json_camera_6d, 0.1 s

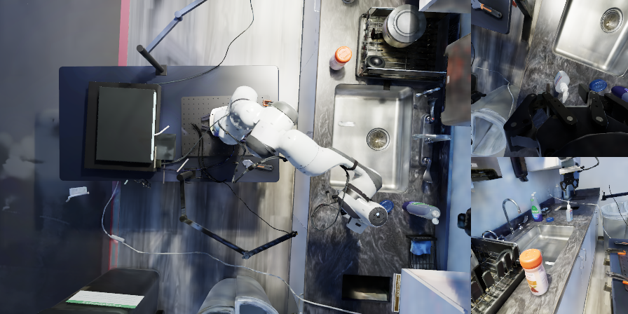R 499 208 1754, 1 0 100, 96 -27 -1, 61. Camera 2157, -4 -1 -100
{"arm": {"position": [0.499, 0.208, 1.754], "rotation": [-0.266, -0.964, 0.000, 0.964, -0.266, -0.011], "gripper": 0.061}}

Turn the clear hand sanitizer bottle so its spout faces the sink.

{"arm": {"position": [0.533, 0.253, 1.766], "rotation": [-0.134, -0.991, 0.010, 0.990, -0.134, -0.034], "gripper": 0.060}}
